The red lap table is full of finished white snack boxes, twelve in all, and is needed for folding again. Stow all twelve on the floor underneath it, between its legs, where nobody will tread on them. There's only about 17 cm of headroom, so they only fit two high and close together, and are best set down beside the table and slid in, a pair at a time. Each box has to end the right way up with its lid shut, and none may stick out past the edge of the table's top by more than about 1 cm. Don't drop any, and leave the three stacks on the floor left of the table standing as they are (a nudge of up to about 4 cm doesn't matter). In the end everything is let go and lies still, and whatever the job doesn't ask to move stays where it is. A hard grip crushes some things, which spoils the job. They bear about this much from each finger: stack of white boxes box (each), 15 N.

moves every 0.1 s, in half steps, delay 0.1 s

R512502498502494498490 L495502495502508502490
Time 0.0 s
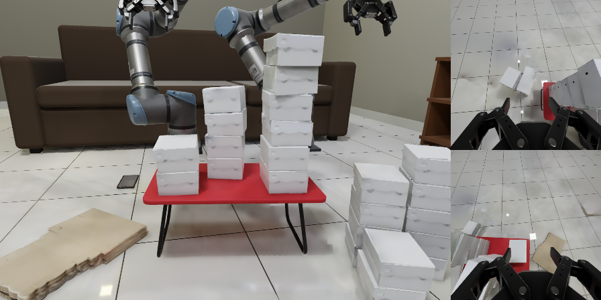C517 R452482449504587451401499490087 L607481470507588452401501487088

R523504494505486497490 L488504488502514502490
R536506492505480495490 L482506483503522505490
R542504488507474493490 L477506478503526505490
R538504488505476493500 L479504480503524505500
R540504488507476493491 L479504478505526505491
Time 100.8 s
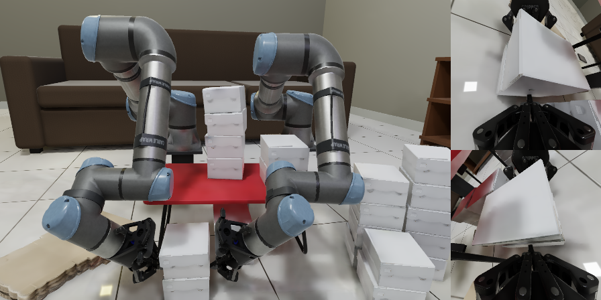C517 R463631413552573545504550414000 L495632415444573539495450586001

R505498507 L495496507
R505498507 L495494507
R503498507 L495494507
R503498505 L495494505
R504498503 L495494503
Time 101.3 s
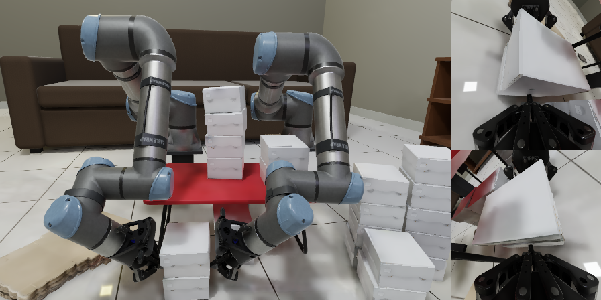C517 R463631414552573545504550414000 L495632416444573539495450586001

R504498501 L496494501
R504498499 L496494501
R504498499 L496494499
R504498499 L496494499
R504498499 L496494499
R504498499 L496494499
R504498499 L496494499
R504498499 L496494499
R504498499 L496494499
R504498499 L496494499
R504498499 L496494499
R493496495 L506492499
R481494493 L517492497
R481494493 L519492497
R477484490 L525484496
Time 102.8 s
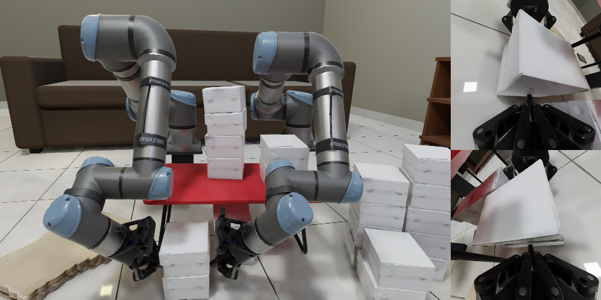C517 R463631415552573545505550414000 L495632416444573539496450586001

R477476490500502498500 L529476495
R483476493 L523476496
R487468492 L519468497
R489462492 L517464497
R491458493500504498500 L514458498500502500500
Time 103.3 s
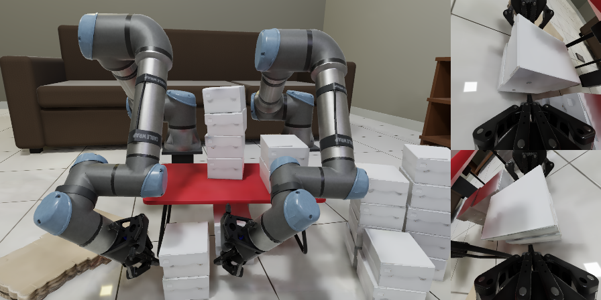C517 R459628414553572545504550414000 L498629416444573539496450586001

R491452491 L515454496
R493450491498504498500 L514452498
R493450491 L513450496
R493448493498504498500 L512450498500504500500
R493456495 L512456498
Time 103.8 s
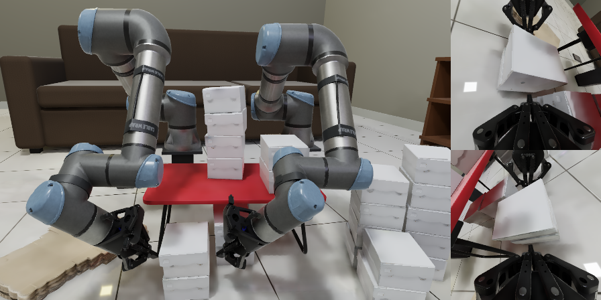C517 R458622413554572544503550414000 L499623415444572540497450586001

R495456495500504498500 L512456498
R495454495500504498500 L513456496
R494452497501504496500 L513452496
R494450497501506496500 L513452496500502500500
R496448497499506496500 L512450498
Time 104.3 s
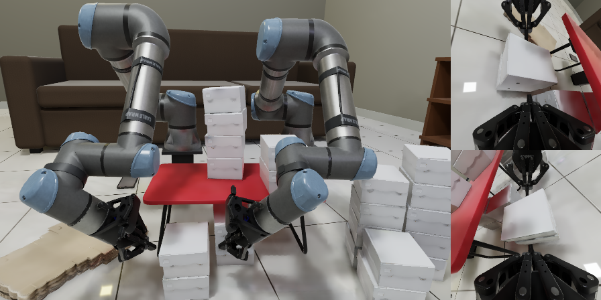C517 R457615412556571543502550414000 L501617415444572541498450586001

R497448495 L514450498
R496448497 L514450498500504500500
R496456497 L512454498
R498456500500504498500 L512454498
R502454502 L512454500
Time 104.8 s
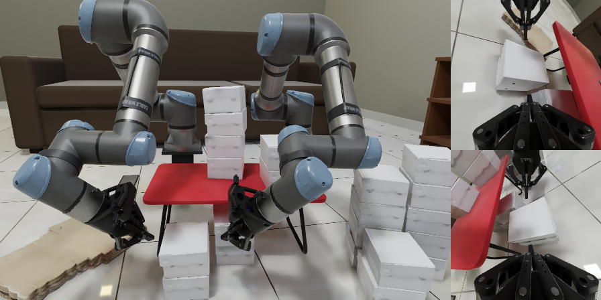C517 R456608412558571541501550413000 L502610415445572542499449586001

R503452505500506498500 L512452500
R503450505 L514452500498502500500
R505450505500506498500 L514450502
R505450507 L514452504498504500500
R505450507501504496500 L514452504
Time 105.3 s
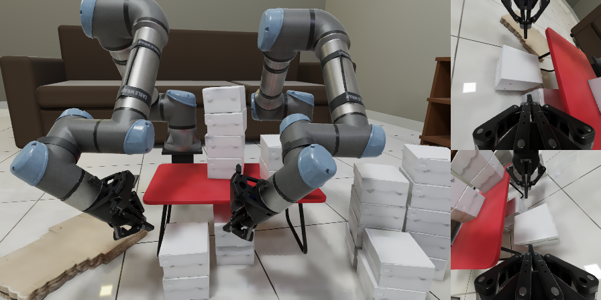C517 R457601412559570540500550413000 L504603415445572542500450586001

R507450509499504496500 L514452504
R508452511 L513452506
R510452512498504498500 L515452506500502500500
R512452514500504498500 L515450508
R512452514500506498500 L515450508500504500500
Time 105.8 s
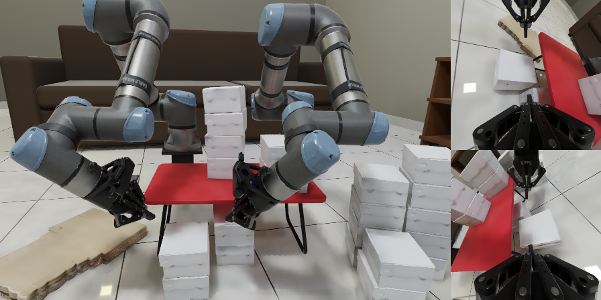C517 R457594414561569539499550413000 L505597416446573543501450587001

R514452514 L515450508
R514452514500506498500 L515452508
R512458514 L513458506
R514460514 L513458508
R514460516500504498500 L513458510500502500500
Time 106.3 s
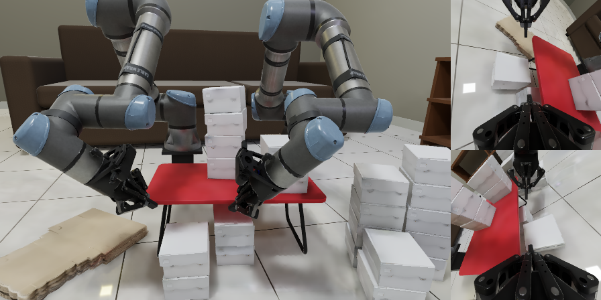C517 R459587416563569537497550413000 L507590418447572544503450586001

R515458519 L512456512
R515456521499504496500 L512454512500504500500
R517456523 L514452514
R517456523499504496500 L514452514
R517456523 L514452514
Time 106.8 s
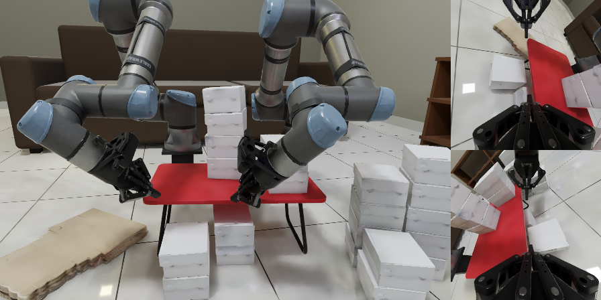C517 R461581419564568536496550413000 L508584419447572544504450586001

R515462519 L512458512500502500500
R515462521500504498500 L512460514
R515462523 L514460516500504500500
R514462525500504498500 L513460518
R514460527 L515458521
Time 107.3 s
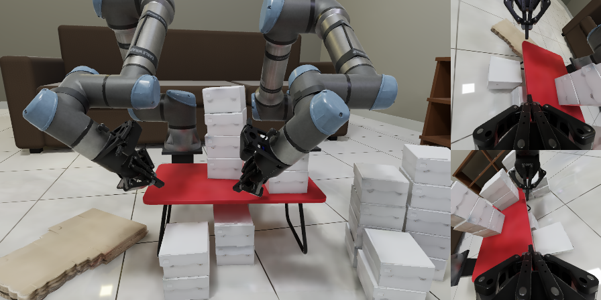C517 R463575422566567534495549413000 L509578421448572545505450586001

R514460529500504498500 L515456521
R516460529 L515456521500504500500
R516460529501504496500 L513456520
R514464525 L511462518
R514466525500504498500 L511462520
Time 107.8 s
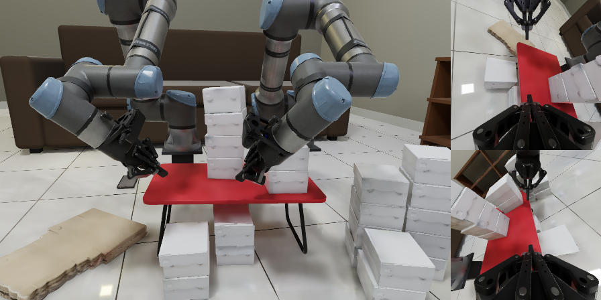C517 R464570426567566533494550413000 L511572424448572546506450586001

R514466527500504498500 L513462522
R514464529 L512460524500502498500
R513464530500504498500 L514460527
R513462532 L514460527
R513462532500504498500 L514460527500504500500
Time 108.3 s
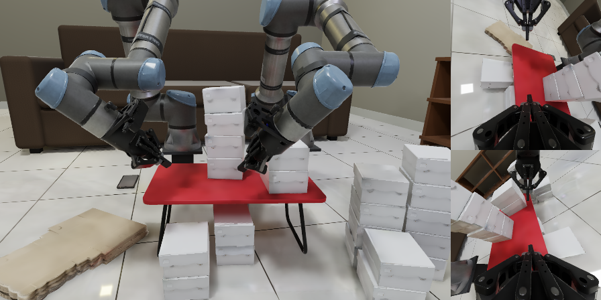C517 R466564430568566532493550414000 L512566427449572547507450586001

R515462533498504498500 L514458527
R514468529 L513464522
R514468529498504498500 L512464524
R514468529 L512464524
R513466530500504498500 L512462526500502500500
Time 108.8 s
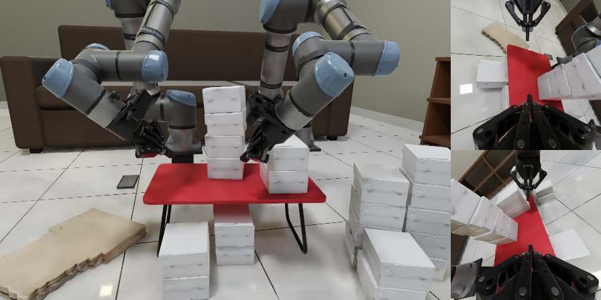C517 R468559435570565530491549414000 L514561431450572547508450586001

R513464530 L512462526
R513464532501504496500 L514460529
R513464532 L514460529500504500500
R513464532501504496500 L514460529
R512468528 L512464524
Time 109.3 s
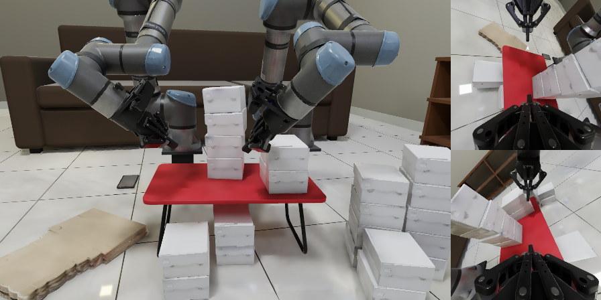C517 R469554439571564529490550414000 L515555435450572548509449586001

R514468529 L512464524
R513466530500504498500 L512464524
R513466530 L512464526498502500500
R513464532500504498500 L512462528
R513464532 L512462528498504500500
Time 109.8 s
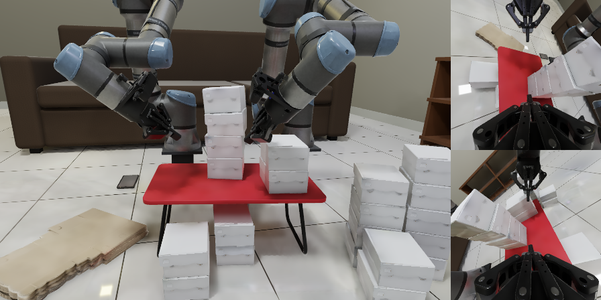C517 R471549444572563528489550414000 L517550438451572548510450586001

R515464533500504498500 L514460529
R515464533 L514460529
R514468529500504498500 L512466526
R513468530 L512466526
R511468530500504498500 L512466526500502500500
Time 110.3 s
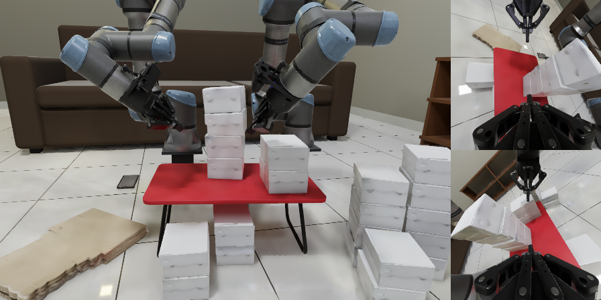C517 R473544448573563526488550414000 L518545442452573549512450586001

R513466530 L512464526
R513464532498504498500 L512462526
R513464532499504496500 L512460528500504500500
R513464532 L514460529
R513464532501504496500 L514460529
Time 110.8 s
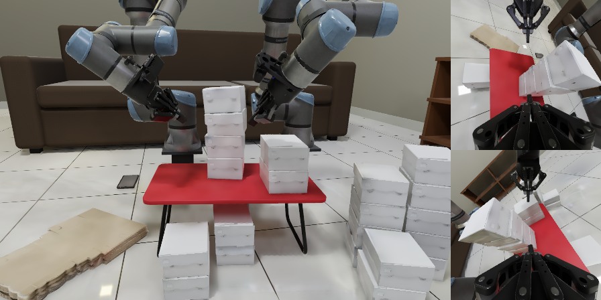C517 R474539453574562525487550414000 L520540446452573549513450586001

R512468528 L512466526
R514468529 L512466526
R513468530500504498500 L512466526500502500500
R513466530 L512464526
R513464532 L512462528500504500500
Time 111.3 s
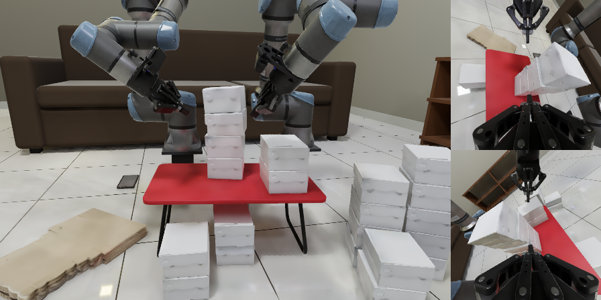C517 R476534457576561524486550414000 L521534450453573550514450586001

R513464532500504498500 L512462528
R513464532 L512460528
R512468528 L512466524
R509478522 L509474518
R506486513 L506482511
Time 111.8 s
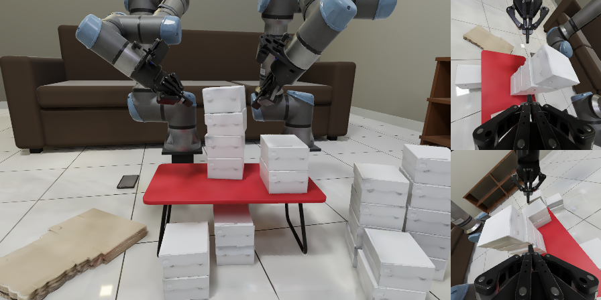C517 R477529462576561522485550415000 L522529454453573551515450585001

R505492509 L505490507
R503496505 L504494503
R504498503 L504496503
hold
hold
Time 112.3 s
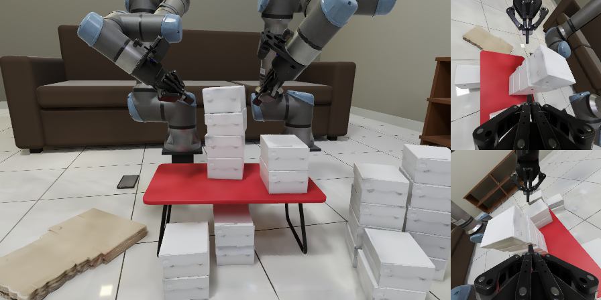C517 R478528463577560522485550415000 L523527455454573551515450585001

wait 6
R500506510 L499508508
R501512518 L501514518
R504520529 L502520529
R505524535 L503522535
R506526539 L504524539
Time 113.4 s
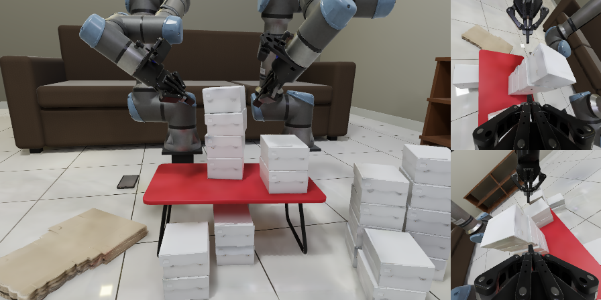C517 R478529465577560522485550415000 L523529457454573551515450585001

R506526541 L504526541
R506526541 L504526541
R506524537 L502524537
R508524536 L504522537500498500500
R508526536 L504522539
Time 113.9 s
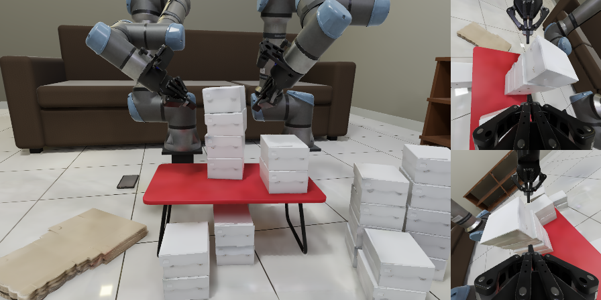C517 R479533471577560522485550415000 L524533462453573551515450585001

R510526538500498500500 L504524539
R510528538 L504524541
R512528538 L504526541
R512528538 L504526541
R516528537 L504526541500498500500
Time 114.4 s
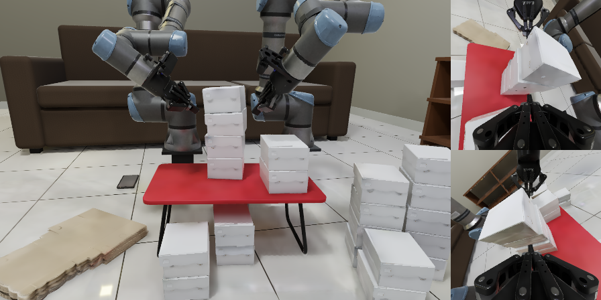C517 R481537476576560523486550415000 L524537468453572551514450585001

R519528535 L502526541
R521526534500498500500 L502524541
R521524532 L500524538
R520520525 L501520533
R523516520 L494516527
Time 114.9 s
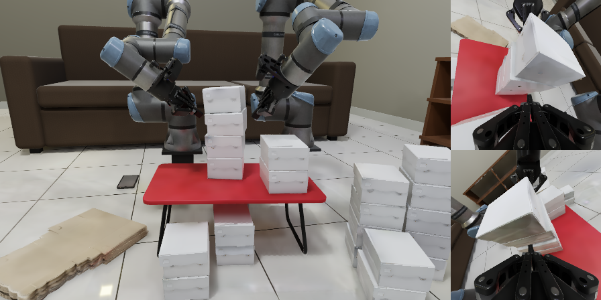C517 R484541482576560523486550415000 L524541474453572550514450585001

R524514514 L490512525
R523510510 L487508518
R523506506 L484504514
R522504501 L480502511
R520502501 L481500507
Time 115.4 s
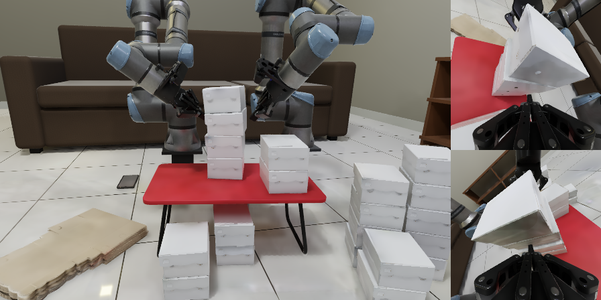C517 R487543484576560523486550415000 L523543478453572550514450585001

R518500499 L481500505
R514500498 L483500503
R512500498 L485500504
R508500499 L489498502
R506500499 L494498501
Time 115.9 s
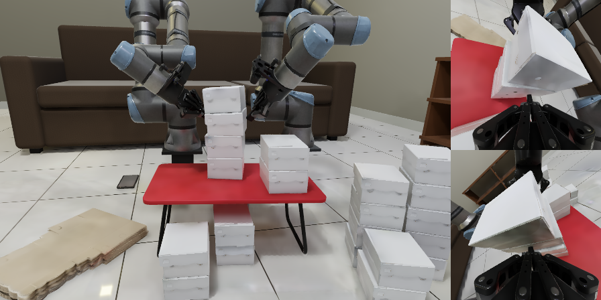C517 R489543484576560523486550414000 L521543478453572550514450585001

R504496501 L496494501
R502492500 L496490501
R502480500 L496478501
R502468500 L496466501
R502462498 L496462501
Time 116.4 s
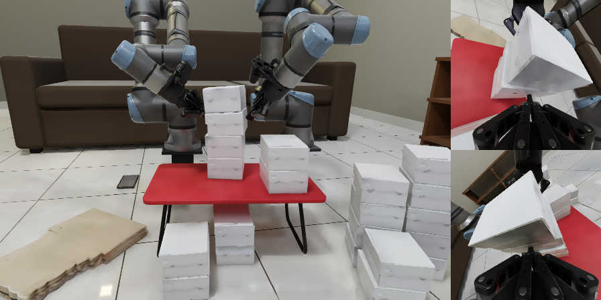C517 R490542484576561523486550415000 L521542479453573550513450585001

R502468498 L496468501
R502478498 L496476501
R502486498 L496484501
R502492500 L496490501
R502494500 L496494501
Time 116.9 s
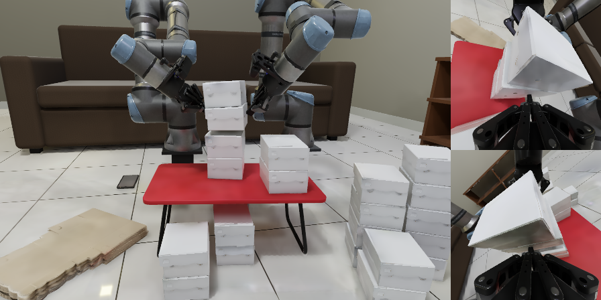C517 R490538484576561523486550415000 L521538478453573550513450585001

R502496500 L496494501
R502496498 L496496501
L496496501
L496496501
L496496501
L496496501
L496496501
L496496501
L496496501
L496496501
R500496488 L494496489
R498496475 L491494478500498500500
R495496465 L489494466
R493496456 L488494460
R493494452498498498500 L487494455
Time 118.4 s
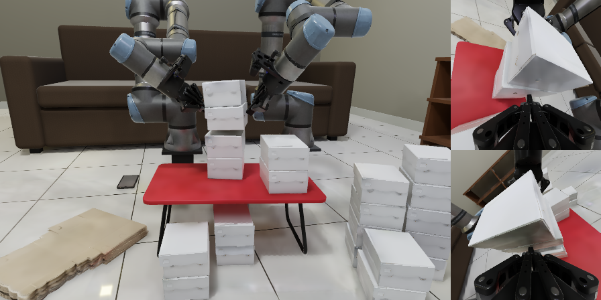C517 R490538482576561523486550415000 L520538476453573550513450586001

R492494450 L487494453
R492494450 L485496453
R493496454 L487496457
R493496454 L487496457
R493496452 L487496457
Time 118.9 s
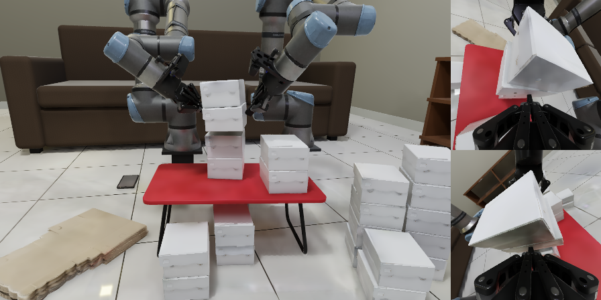C517 R488538475576560524487550414000 L519537470453573550513450586001

R493496452 L487496455
R494496450 L487496453500498502500
R494496450 L487496453
R492496448500498500500 L487496453
R492496448 L485496453
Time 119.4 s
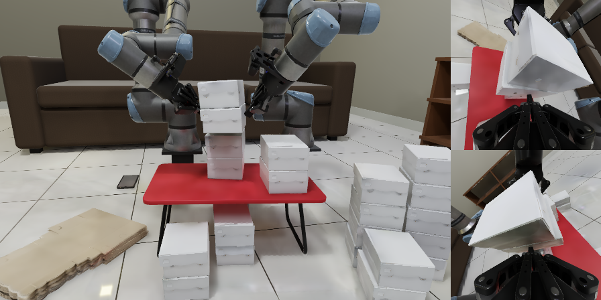C517 R487537468576560524487550414000 L518537463453573549512450586001

R493496454 L487496457
R493498454 L487498457
R493500454 L487500457500498500500
R493502452 L487502455
R494504450 L487502455
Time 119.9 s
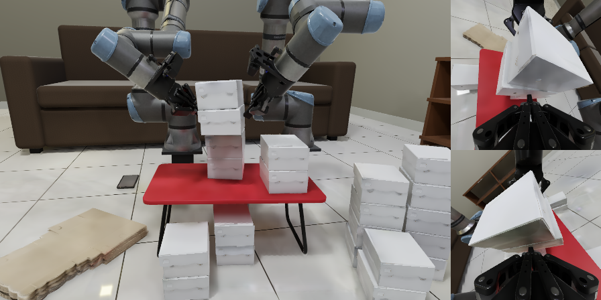C517 R486537461576560524488550414000 L517537456452573549512450586001

R492504450500498500500 L485502453
R492504450 L485504453
R492506450 L485504453502498502500
R493504454 L487504457
R493508454 L486506459
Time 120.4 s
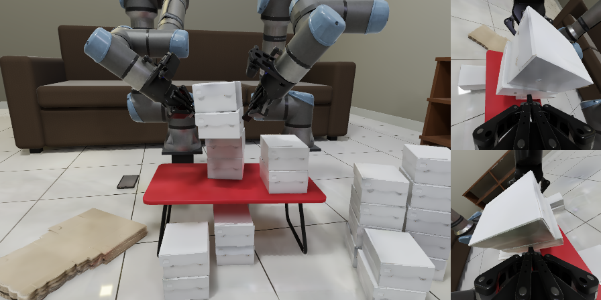C517 R485538454576560525488550414000 L516538449452573549511450586001

R493510454 L486508459
R493512454500498498500 L487510457500498500500
R493512452 L487512457
R493514452 L487512457
R493514452 L487512455
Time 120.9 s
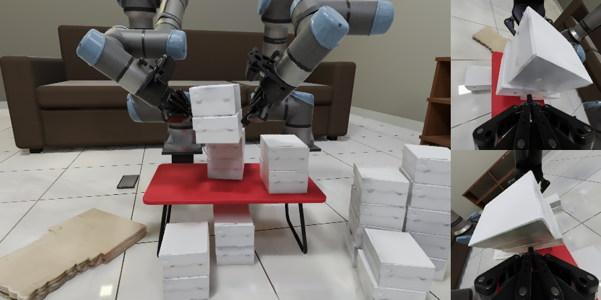C517 R484539447576560526489550414000 L515539443451573548510450586001

R491514452500498500500 L485514455500498502500
R493512456 L486512459
R493514456 L486514461
R492518458500496500500 L486516461500496502500
R493520456 L486518461
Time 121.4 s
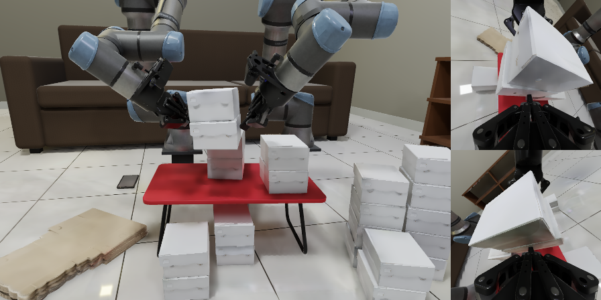C517 R483542440575560526490550414000 L513542436451573548510450586001

R493522456 L486520459
R493522456 L486520459
R493522456 L486522459
R493522456 L486522459500498500500
R492520458500498500500 L486520461
